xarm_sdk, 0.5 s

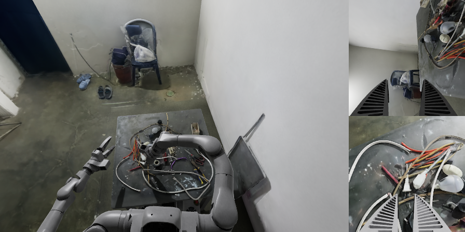R 444 171 80, 11 35 -93, 95 -31 0, 34. L 508 411 221, 94 -27 -22, -25 -6 -97, 79. Camera -83 -39 1281, 63 1 -78, 4 -100 1
right.set_servo_cartesian([443.7, 171.0, 79.6, -179.8, -21.3, 71.8])
right.set_gripper_position(244)
left.set_servo_cartesian([508.1, 410.7, 221.5, -102.9, -7.1, -104.5])
left.set_gripper_position(560)

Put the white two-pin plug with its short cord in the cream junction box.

right.set_servo_cartesian([447.0, 178.1, 52.0, -179.9, -21.1, 70.3])
right.set_gripper_position(258)
left.set_servo_cartesian([508.0, 410.8, 221.4, -102.9, -7.1, -104.6])
left.set_gripper_position(568)
